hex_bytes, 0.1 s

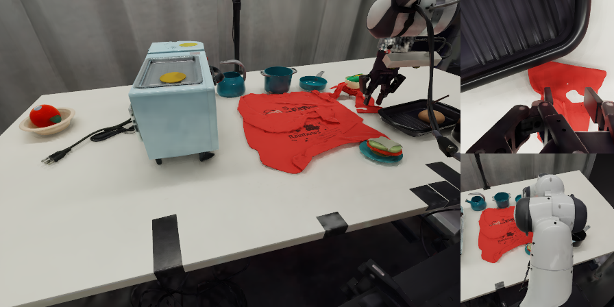R 482 357 723, 0 100 0, -100 0 1, 40. Camera 391, -2 62 78, 100 3 0

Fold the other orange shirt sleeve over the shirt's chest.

8038018238008008008B3
